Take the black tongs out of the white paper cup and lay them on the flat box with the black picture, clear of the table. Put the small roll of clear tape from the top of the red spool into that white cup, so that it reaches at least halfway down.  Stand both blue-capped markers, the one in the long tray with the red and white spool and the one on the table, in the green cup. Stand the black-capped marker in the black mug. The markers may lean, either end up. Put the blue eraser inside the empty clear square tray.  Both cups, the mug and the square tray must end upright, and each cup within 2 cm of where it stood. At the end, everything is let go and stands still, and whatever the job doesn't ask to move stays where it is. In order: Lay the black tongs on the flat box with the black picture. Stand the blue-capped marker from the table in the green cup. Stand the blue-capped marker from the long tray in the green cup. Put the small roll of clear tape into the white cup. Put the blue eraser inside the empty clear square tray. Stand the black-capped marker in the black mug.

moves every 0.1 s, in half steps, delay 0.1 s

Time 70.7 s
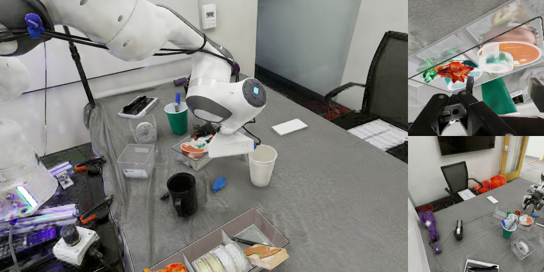C534 R491629434465573558407481468069e426507363

R498498498
R498498498
R498496498
R498496498
R498498498
R496498499
R496500501
R496500501
R496500501
R496498501
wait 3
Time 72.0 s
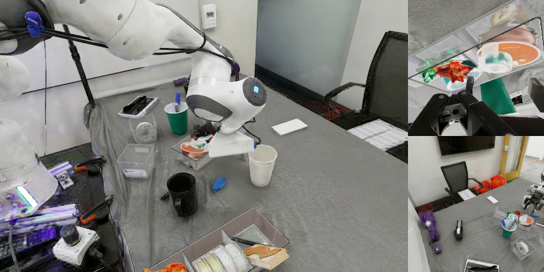C534 R491629434464573558408480467069e426507364

R491510509
R485522520
R476538534
R472552546
R476556548
R482558547502506498500
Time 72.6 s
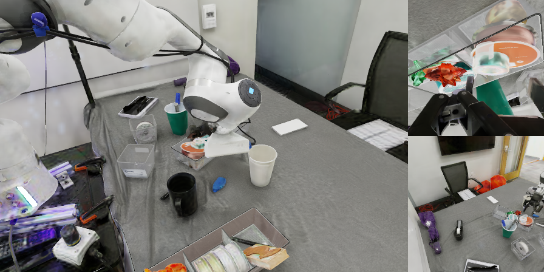C534 R486633438462574556408479466069e427507365

R491550538502506498500
R498542531502508498500
R502534526502508498500
R503528524504506497500
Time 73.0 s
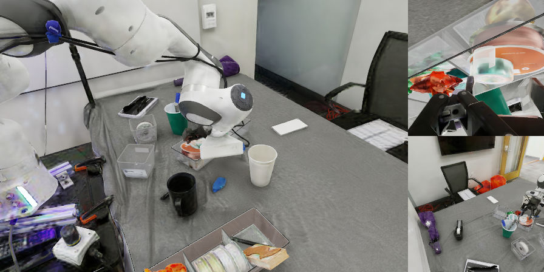C534 R483638442463574556408480466069e428509366

R507522519504506499500
R508518517504506499500
R508518515504506499500
R510518515504506499500
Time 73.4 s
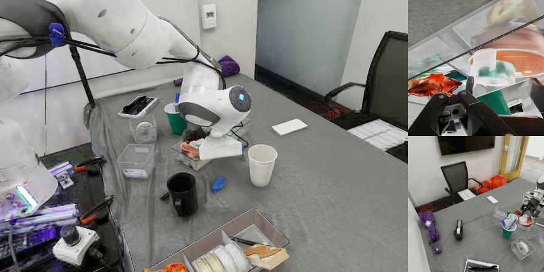C534 R483639442463574556408480466069e429510366

R510516515504506499460
R510516515504506499460
R508514515502506500460
R504510512502504500460
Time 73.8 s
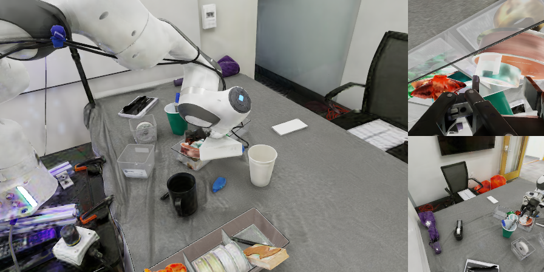C534 R484640443464574556408480467049e429510366

R503508510502504500460
R503512510502504500460
R505516507502506500460
R505518505502506500460
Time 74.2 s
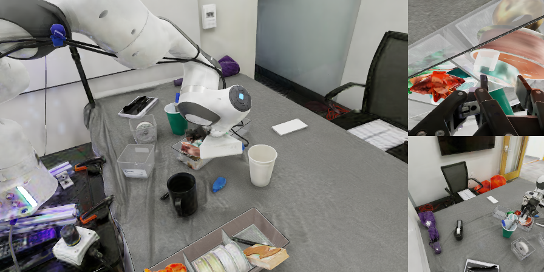C534 R484639444463574556408480466038e429510366

R505520505502506500461
R505520505502506500462
R505520505502506500462
R505520505
R505520505
R505520505
R505520505
R505516505
R505510505
R505510505
R505512503
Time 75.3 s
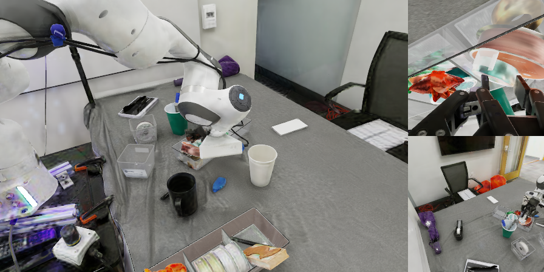C534 R484638444463574557408480466035e429510366

R505512503500506500464
R505512503500506500465
R505512503500506500465
R505512503
R505514503
R505514503
R500508502500506500514
R496502501500506500505
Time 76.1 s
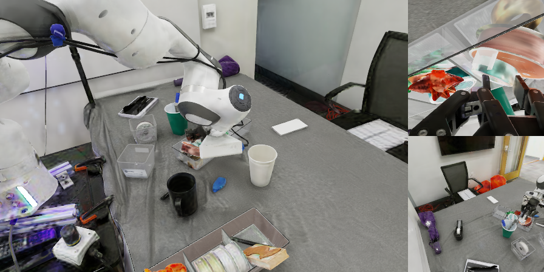C534 R483638444463574557408480466037e429510366

R492498499500506500512
R488492498500504500507
R483484494500502500513
R483476492500502500507
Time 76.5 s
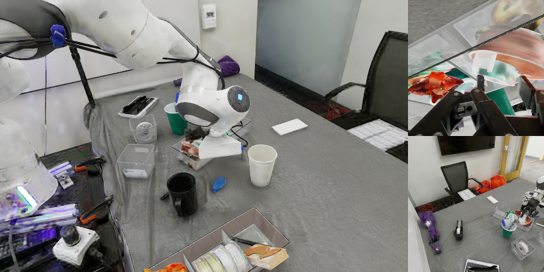C534 R483639444464574557408480467051e429509366

R481470493500502500512
R483464492500502498505
R486458488500502498512
R490456485500502498507
